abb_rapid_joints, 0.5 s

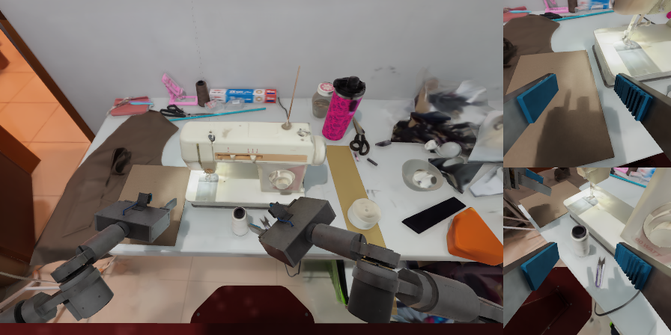R joints 120 -84 19 113 6 -76 -145, 315 -30 170, 51 52 -69, 72 -70 1, 70. L joints -73 -66 140 -124 37 58 -52, 396 268 109, 77 -17 -61, -21 -98 1, 69. Torso joints 203. Base. Camera 59 1 732, 59 0 -81, 0 -100 0
T_ROB_R: MoveAbsJ [120.2,-84.5,18.9,112.7,6.5,-76.2,-145.5], vmax, fine, tool0;
T_ROB_R: g_MoveTo 70.3;
T_ROB_L: MoveAbsJ [-73.3,-65.6,140.3,-124.4,36.6,58.2,-52.4], vmax, fine, tool0;
T_ROB_L: g_MoveTo 69.5;
Set_torso [203.1];
Set_base [0.0,0.0,0.0];

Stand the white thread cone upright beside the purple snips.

Stop;
